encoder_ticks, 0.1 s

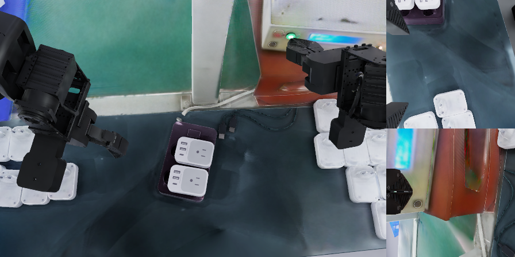R joints -93 -74 99 -123 66 -23 49, 534 -217 197, 75 14 -64, -18 98 0, 0. L joints 73 126 70 -111 -7 -46 -77, 341 197 151, 0 -1 -100, 24 97 -1, 102. Camera 168 3 757, 32 -1 -95, -3 -100 0
990,1209,3180,646,2796,1787,2601,0,2882,3482,2847,781,1972,1525,1168,102

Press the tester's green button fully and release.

988,1216,3178,653,2794,1785,2599,0,2882,3482,2847,781,1972,1525,1168,102
